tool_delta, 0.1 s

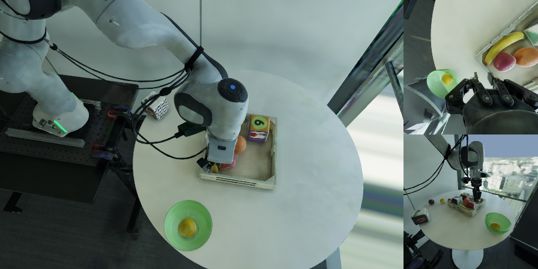R 43 739 319, -9 99 -9, 78 12 61, 36. Camera 874, 1 86 52, 100 -1 0

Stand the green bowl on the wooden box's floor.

R484458499504497482501
